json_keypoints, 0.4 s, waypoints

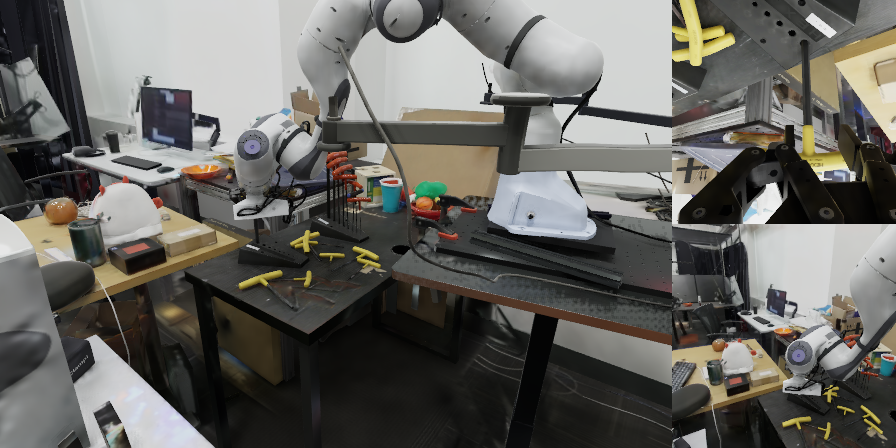R 693 99 193, 49 -58 -64, 76 65 0, 41. Camera -63 1025 594, 44 -82 -37, -88 -47 -1
{"arm": {"points": [634.1, 169.0, 270.3, 670.2, 79.3, 192.9, 716.7, 118.8, 192.9]}}

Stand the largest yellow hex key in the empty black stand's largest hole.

{"done": true}
